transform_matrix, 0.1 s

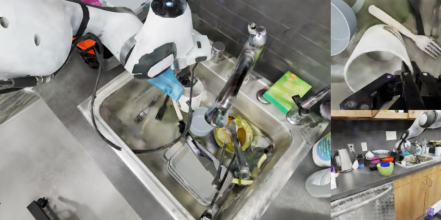R 756 -129 -43, 17 -2 -98, -1 100 -2, 8. Camera 417 -356 560, 34 30 -89, 65 -76 0
matrix: -0.985 -0.013 0.174 0.756 -0.017 1.000 -0.019 -0.129 -0.174 -0.021 -0.985 -0.043; gripper: 0.008

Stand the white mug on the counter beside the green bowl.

matrix: -0.985 -0.013 0.175 0.757 -0.016 1.000 -0.018 -0.129 -0.174 -0.021 -0.984 -0.013; gripper: 0.000
